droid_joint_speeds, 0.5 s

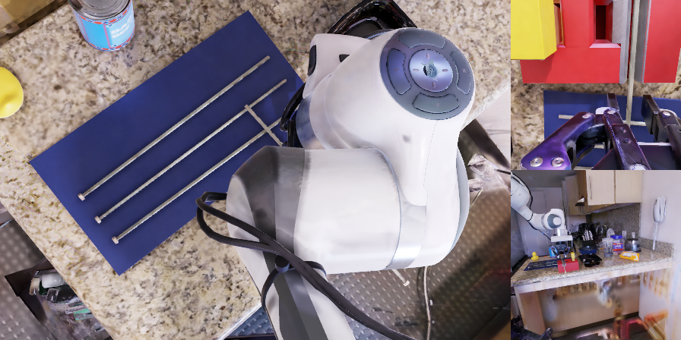R joints -8 4 10 -121 1 124 -40, 547 23 58, -2 0 -100, -66 75 2, 29. Camera 455 200 708, 10 -19 -98, -2 -98 19

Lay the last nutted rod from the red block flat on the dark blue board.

[0.00, 0.00, 0.00, 0.00, 0.00, 0.00, 0.00, 0.67]
